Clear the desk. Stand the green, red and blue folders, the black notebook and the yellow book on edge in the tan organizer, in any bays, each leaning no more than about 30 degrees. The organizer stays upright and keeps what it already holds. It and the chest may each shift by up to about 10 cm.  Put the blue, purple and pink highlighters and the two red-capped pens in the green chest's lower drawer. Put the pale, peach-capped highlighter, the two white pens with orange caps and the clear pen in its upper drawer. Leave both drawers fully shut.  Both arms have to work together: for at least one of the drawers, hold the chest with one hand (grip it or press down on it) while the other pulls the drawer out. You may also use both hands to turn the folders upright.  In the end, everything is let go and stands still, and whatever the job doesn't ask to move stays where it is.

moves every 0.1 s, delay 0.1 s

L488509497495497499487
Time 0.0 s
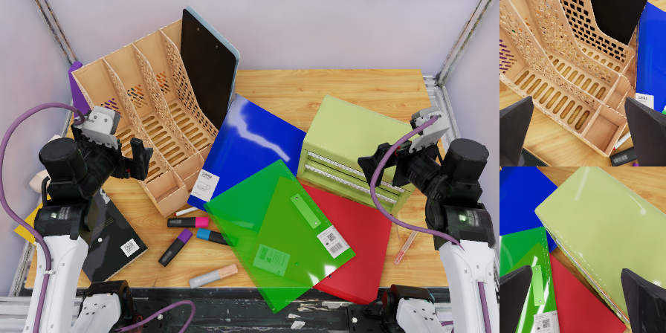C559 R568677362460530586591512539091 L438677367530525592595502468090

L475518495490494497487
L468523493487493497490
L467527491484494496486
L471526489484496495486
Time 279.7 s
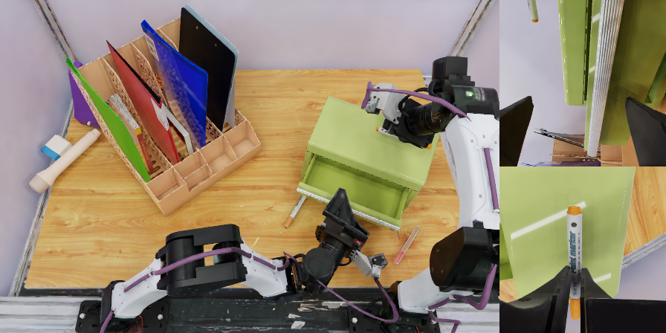C559 R584685376474586545539467586012 L553706346557497582502600502091

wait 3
L489499489498500501500
L480499478495500503500
L469500472491500503493
L466492469488500500493
L462489474483499494477
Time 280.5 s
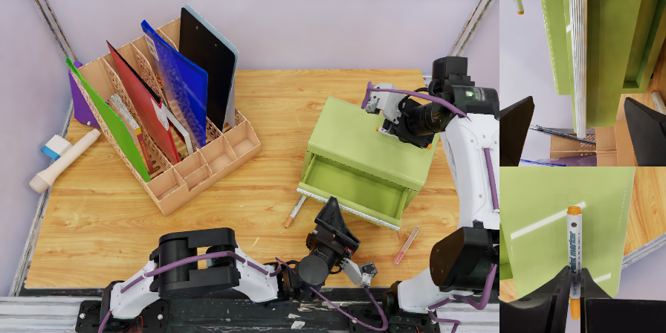C559 R584685376474586545539467586012 L547710341557504582498600497087

L458497481478497492481
R495489490500501500490 L457507487477497493469
R490479480499502498490 L459513488477497495481
R488472474499502498490 L464516490480497497487
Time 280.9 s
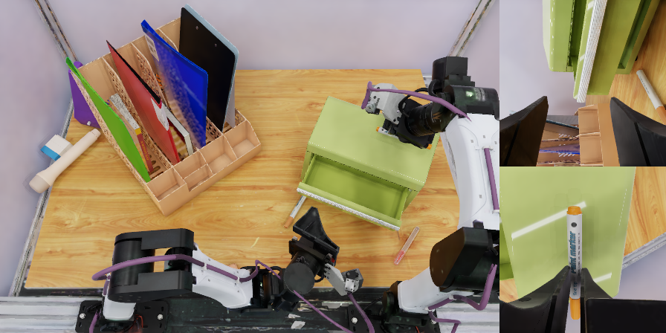C559 R584685376474586544539468586012 L537706334558513580507597479055

R482478466499502496490 L467517488480498497494
R482491460498503496490 L467517487480499497495
R482504458496504495490 L468516486480500497500
R485521459494505495490 L468514486480500496500
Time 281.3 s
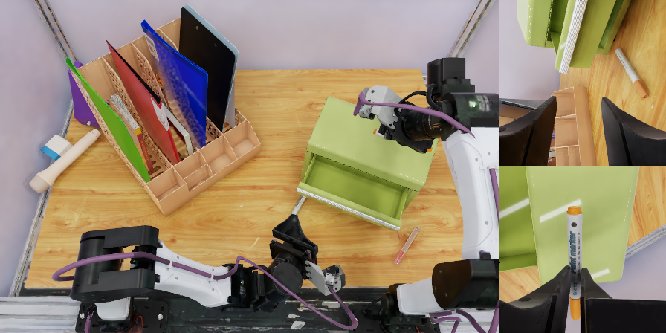C559 R579676369476585547538464585012 L528709332557523579513592463044

R488533464493506495490 L468514486480500496500
R490540469494507495490 L468516485481500497500
R491541477496506495490 L467517485481500498500
R491540483499506496490 L467517486481500498500
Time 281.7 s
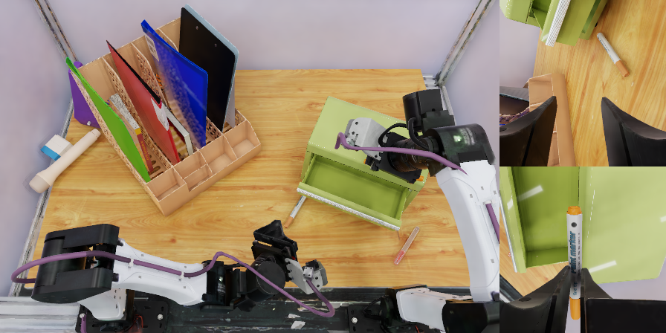C559 R573684353481589542537467587012 L518710329559533573522581446044

R492540487500506496490 L467518486481500498500
R495529495501505497490 L461519485478500497500
R498516502502505498490 L457520482475501496500
R500506508503505499490 L452522482473500496500
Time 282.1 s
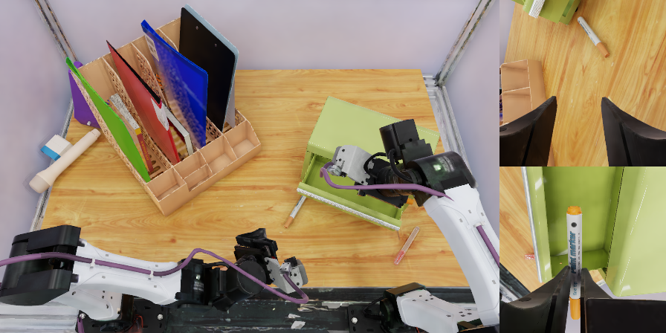C559 R571694346485590540537468587012 L511712325562540567526570434044

R500505507502503499490 L451522483472500496500
R499506504 L451525481471500497500
R499507503 L451528480471501498500
R499506502 L450530478470501498500
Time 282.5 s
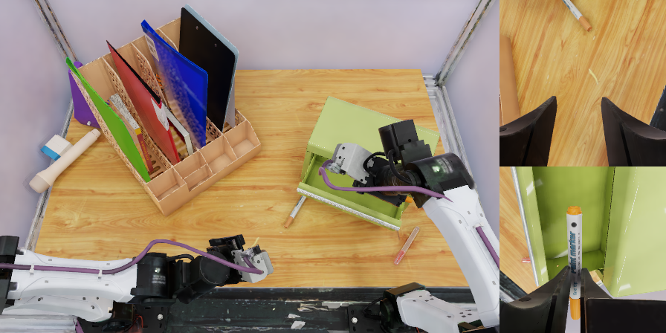C559 R571695348486589543539465585012 L497714321568548555534546418044

R500504502 L452530477471502499500
R500502502 L464527480477502502500
R500502501 L468528480479503503500
R499502500 L472527480480504504500
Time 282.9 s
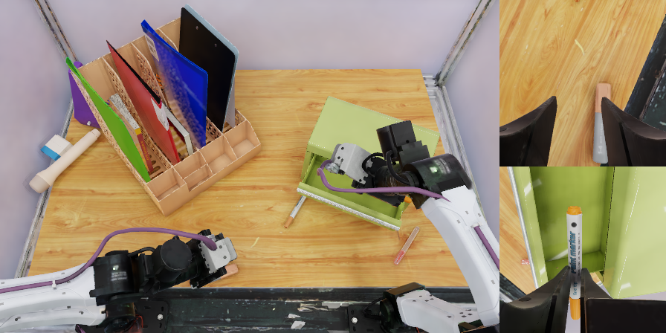C559 R571695348487589543540465585012 L485715317573552545539522411044

R500502500 L470529482481504505500
L476522483485504504500
L487522485487504506500
L493525487489505509500
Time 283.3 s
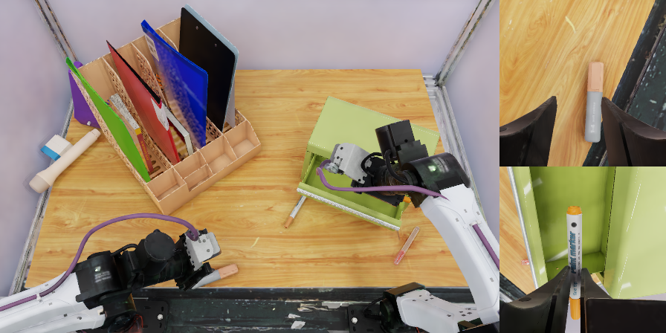C559 R571696348487589543539465585012 L479719316574555539540510409044

L495527490490504511500
L495525493492502511500
L497520495494502509500
L498517497495501507500
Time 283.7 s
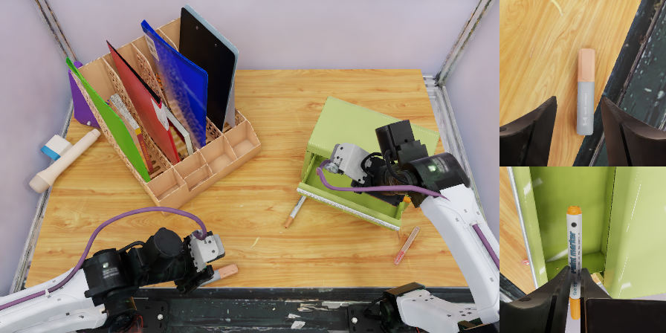C559 R571696348487589543539465585012 L478724313570564531537504407044

L499515497495501506500
L500509498497501504500
L500505499498501502500
L500502499
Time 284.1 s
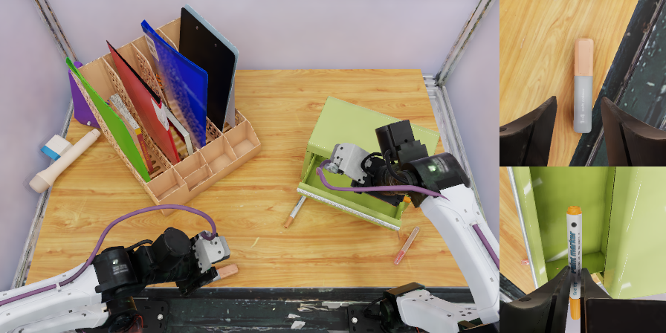C559 R571696348487589543539465585012 L478728313566570528537503407044

hold
hold
R502514504 L502511500497501505500
R504528509 L504520500495501510500
R504531511 L505523500494501511500
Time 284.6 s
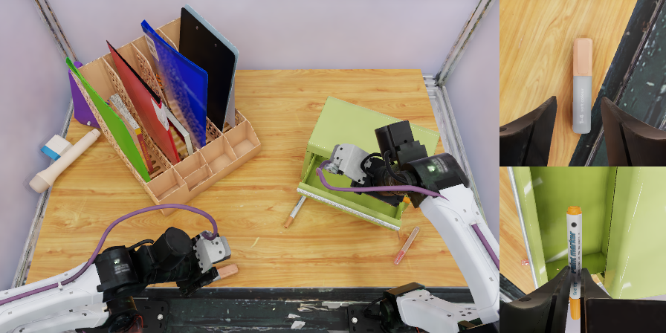C559 R571698348487590542539466585012 L478730312564572527537502407044

R504528515 L506518501495501509500
R500521519505499502490 L509506502498501504500
R499519519505499503490 L512498504500501501500
R498517517504498503490 L511497504500501501500
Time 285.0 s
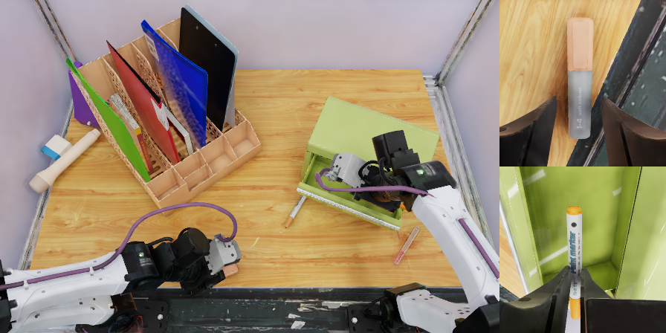C559 R574709350490591539540467586012 L477739312553582521536500407044

R497508514504498503490 L509496503
R496509510503498503490 L508497502500500501500
R496511507501498503490 L507497502
R496513505500498503490 L507497502500501501500
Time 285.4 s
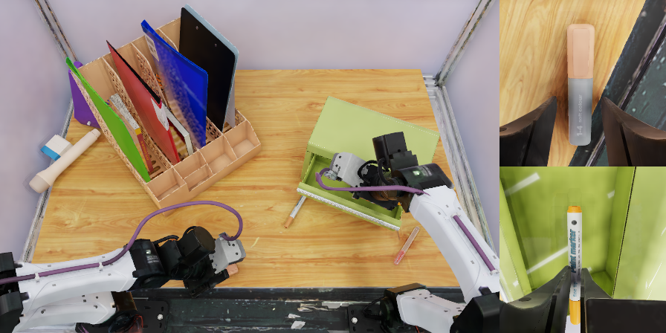C559 R574712353490590543540464585012 L478740312551584520537500407044

R497513504499499503490 L506497502500501501500
R497513503499499503490 L506497502500501502500
R497513503499499503490 L507497502
R496514502499499503490 L506498502500501502500
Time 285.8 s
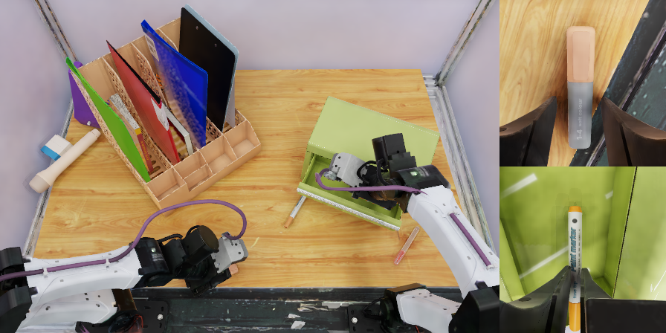C559 R575714355490589544539463584012 L479741313549585519537499407044

R496512500498499503490 L505497502
R497509498497499503490 L504496501
R497507497497499503490 L503496501
R496507496497499503490 L503496501
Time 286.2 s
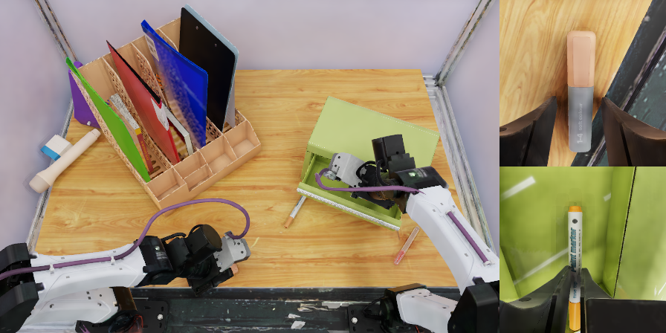C559 R575716357489589545540462584012 L479741313548586518537499407044

R496506496497498502490 L502497501
R496506496497498502490 L501498500
R497506496497498502490
R497505495497499502490 L498501499
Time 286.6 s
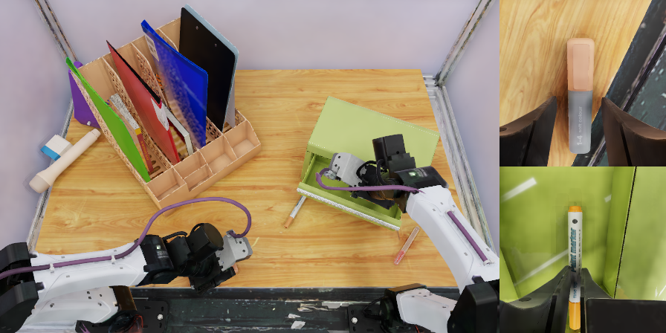C559 R575716357488589545540463584012 L481740313549585519536499407044

R498504495 L497501499
R498503496 L497501499
R500502496 L498501500
R501501497
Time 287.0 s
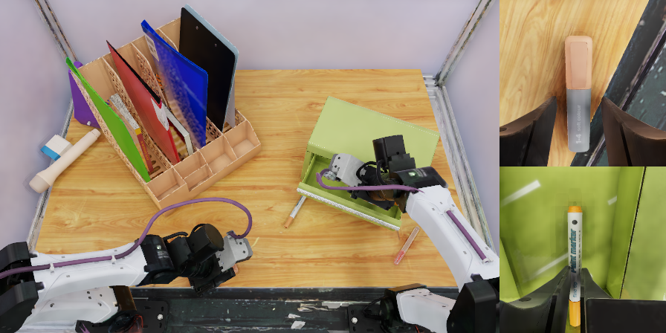C559 R574717356486589543540465585012 L480740313548586518536499407044

R501501497
R501500497
R501500497
R501500498
R502500498
R501500498
R501500498
hold
R501500499500500499514 L500500500500500500460
R502499500500500499513 L500500500500500500460
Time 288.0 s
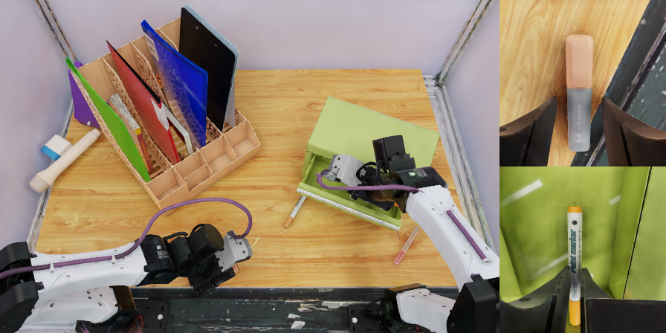C559 R574717356486589542540466585012 L480740313548586518536499407038

R502499501501501499512 L500500500500500500470
R501496507504501499500 L500500500500500500479
R500495508504501500500 L500500500500500500479
R500495508504501500500 L500500500500500500479
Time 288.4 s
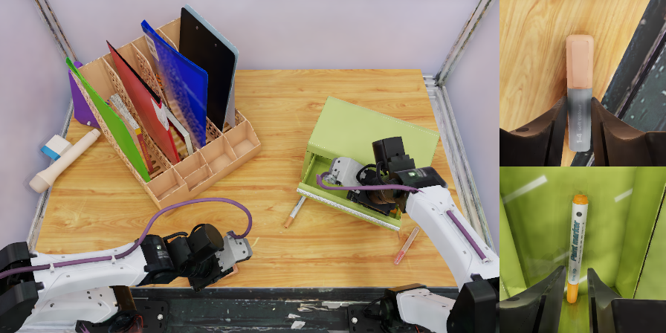C559 R574718353487591539539469586024 L480740313548586518536499407023

R500496508504500500500
R499496508504500500500
R499496507504500500500
R499496506
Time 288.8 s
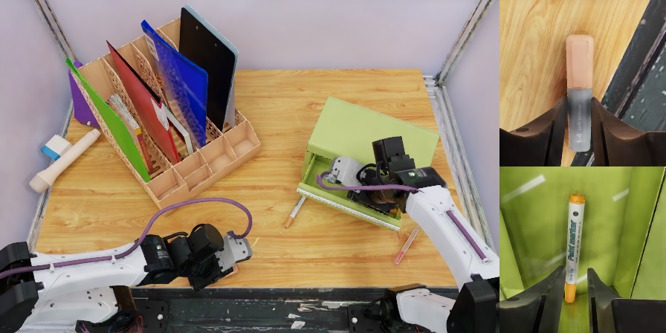C559 R575718354487591541540467586024 L480740313548586518536499407023

R497483499
R494470492
R493462489
R492449486502501502500 L497486499504500492490
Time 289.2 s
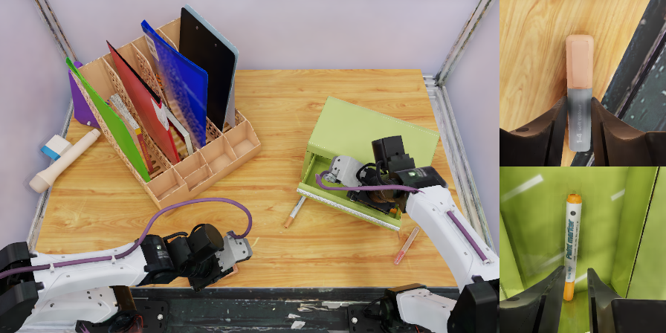C559 R574716354488590541539466586024 L480740313548586518536499407023

R493445481501503502500 L494471498507500485490
R498455478500508504500 L501461503510503482490
R502466477500512506500 L507462506510506484490
R508482478499515507505 L517477512507510495490
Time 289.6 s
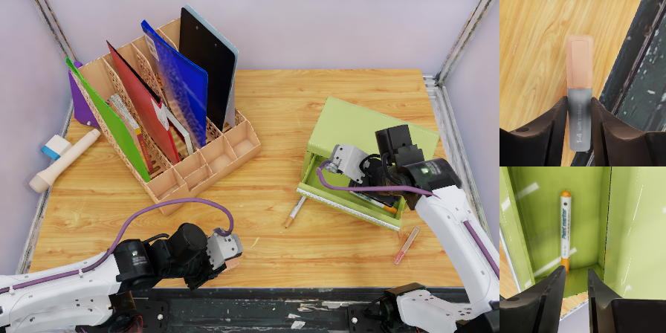C559 R572701352486588546542463583024 L482729314563573526536502407023

R509490482499516508505 L525484517506512501490
R509493487501517508500 L536478522507514500490
R507495491501513506500 L533479517506512497490
R507497491501513506500 L535476518507513495490
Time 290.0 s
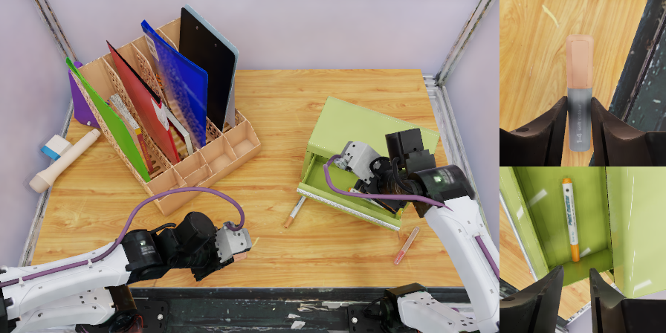C559 R574698348487586549556466576028 L487726318562575523528507404023

R508501491501513507500 L538473520508513494490
R509503491501515508500 L543472524508514496490
R507502492501512507500 L537477520507512496490
R505499494503512507500 L536477520507513496490
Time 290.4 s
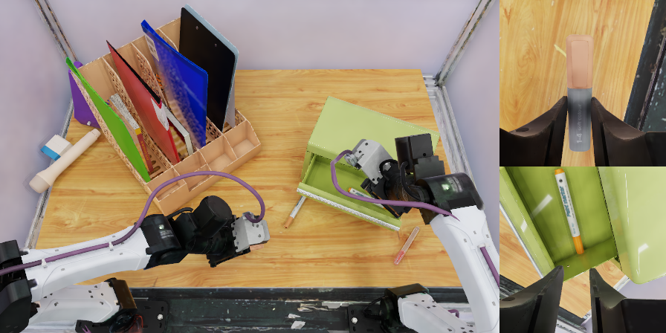C559 R577698346489585552567468567028 L496721324564574521518512402023

R505499495503512507500 L536477520507514496490
R506500494504514508500 L540475523508515497490
R505499496503512507500 L533479518506513497490
R505499496504512507500 L531480517506513498490
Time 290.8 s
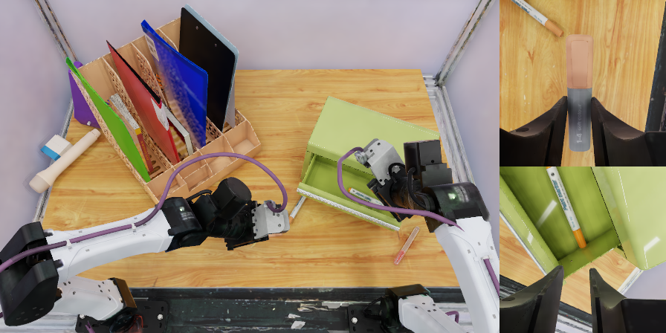C559 R579698344491583555576470558028 L507715331567571518507518402023

R506498496504512508500 L531481517506513499490
R507499494505514508500 L536479520506514500490
R505498495505511507500 L529484516505513500490
R503498495505511508500 L527485516505513500490
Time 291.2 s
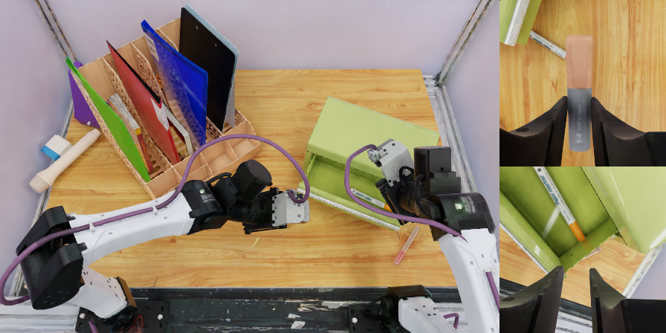C559 R582698342494580559584473546028 L518709337570570516497525403023

R505498495505512508500 L527485516505514501490
R507499494506513508500 L533482519505515501490
R504498496505510507500 L528485516504513500490
R504498496506510507500 L526486514504513501490
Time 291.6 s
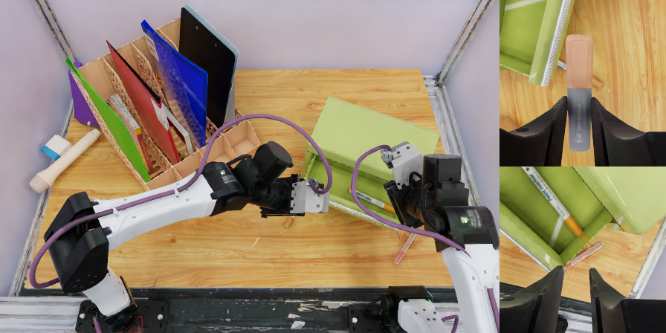C559 R584698340497578563590475535028 L526704342570570513488530405023

R504497496506511508500 L525487514504513502490
R506499495506512509500 L532483518505514502490
R504498496505510508500 L526487515504512501490
R504497496506510508500 L524492515503513502490
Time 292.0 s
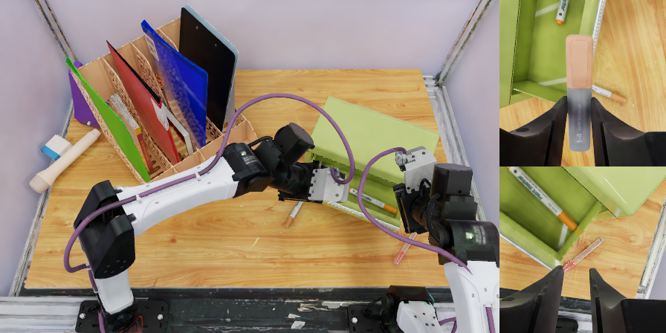C559 R587697337501573568595479521028 L537698349571569510477537410023

R504497495507512509500 L524494516503514502490
R505498494507512509500 L527493518503514502490
R508499493508516510500 L525507520502512502490
R509500493508517511500 L520521518501511502490
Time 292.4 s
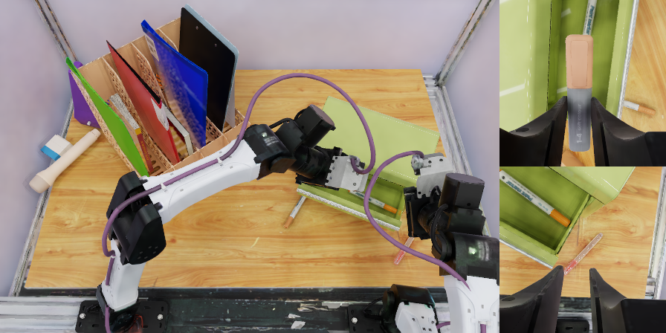C559 R590696335506569572598484507028 L547695356571570507468541415023

R509505493507518512500 L513536517499508502490
R508508494506518512500 L510543517499506501490
R503508497504513510500 L507533514499504499490
R503514499502514511500 L509528514500503497490
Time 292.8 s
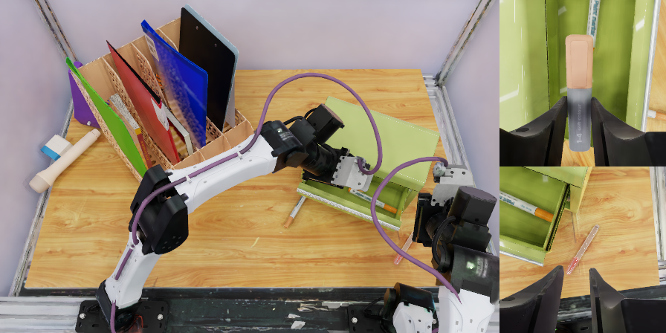C559 R594699331515566573599493486028 L551705361568573504462540417023

R504519499501516512500 L510529513499503497490
R507529498498520513500 L507524511499503497490
R508534497496522514500 L504520507498503498490
R509535498495523513500 L502511503498503498490
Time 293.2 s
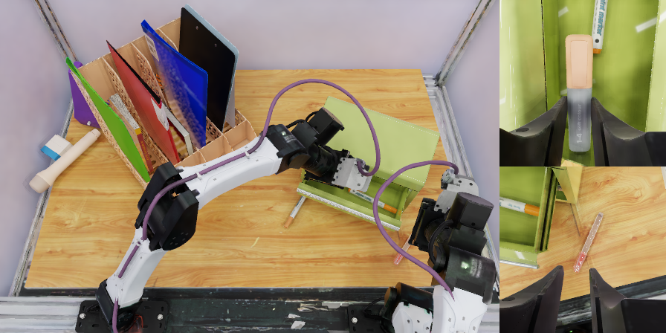C559 R595707329518570569596504471028 L553711365569573504462541417023

R511537499495524513500 L503504501499503497490
R511536500495522512500 L502503500499503497490
R510532501497520510500 L502504500499503497490
R509524503499516508500 L501504500498502498490
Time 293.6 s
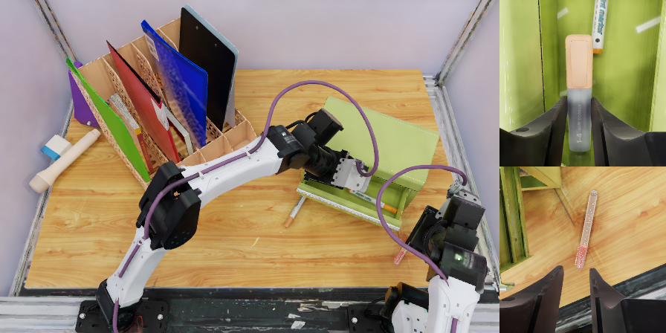C559 R596718328521578559587512453028 L553712365569572504461541417023

R507513504501511504500 L500502500
R507510506504507501500
R505509507506504499500
R505511507506503498500
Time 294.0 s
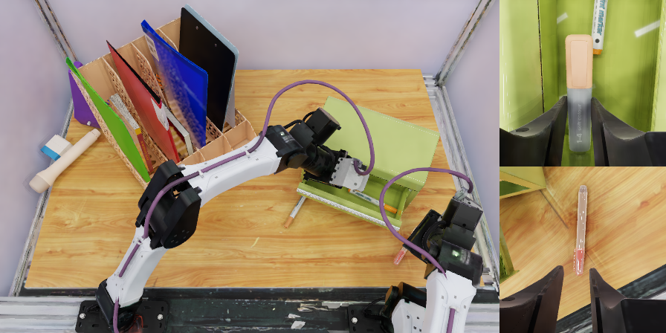C559 R598724328523580555580516442028 L553713366571571501461541418023

R505508507507502497500 L500502499
R506506507507502497500 L499502499
R506505507507502496500 L499502500
R505505507506502497500 L499502500
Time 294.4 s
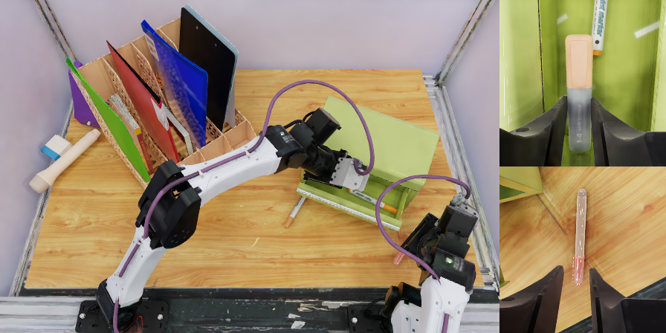C559 R599729329525577559579518442028 L553713365571570501461541418023

R505504506506502497500
R505501505504502498500
R504499504503501498500
R503498504
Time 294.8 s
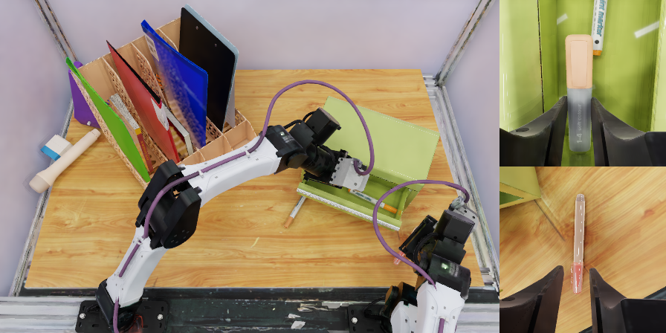C559 R599731329527575561579519441028 L553713365571570501461541418023

R503498503
R503499502
R503499501
R502500501
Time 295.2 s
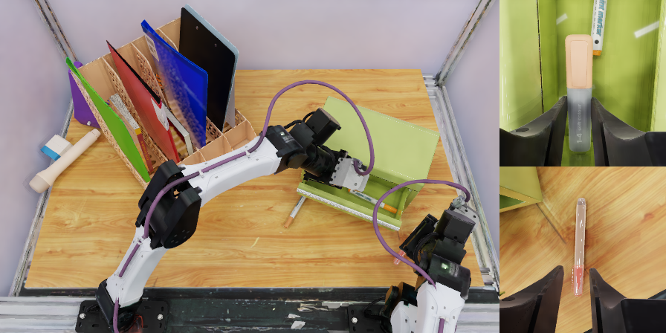C559 R600730330528573562579520441028 L553713365571571501461541418023

hold
hold
hold
hold
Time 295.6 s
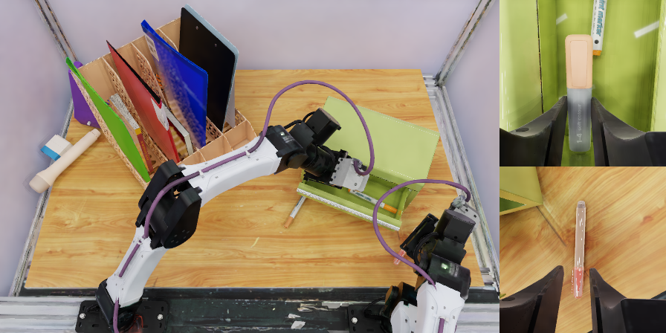C559 R600730331529573562579519441028 L553713365571571501461541418023

R500512503496500502500 L500500500500500501514
R501524507492500504500 L500500500500500501513
R502528508490500505500 L500500500500500501512
R502524509491500505500
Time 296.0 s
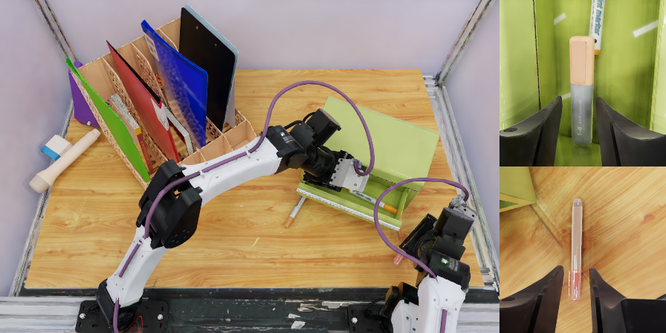C559 R600735330527578557578518440028 L553714365570571501460540417034

R503512511496499503500 L498482495
R503506512498499501500 L496468490
R502503511499499501500 L495460487
R501499508 L491448484503499497500
